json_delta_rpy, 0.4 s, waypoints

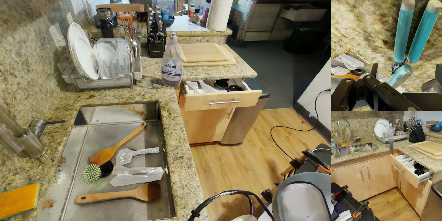R 256 582 230, 46 31 -83, -47 88 7, 83. Camera 262 617 680, 58 -44 -68, -59 -81 2

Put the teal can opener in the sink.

{"arm": {"position": {"x": -12.0, "y": 11.8, "z": 3.8}, "rotation": {"roll": 0.0, "pitch": -2.4, "yaw": -1.8}}}
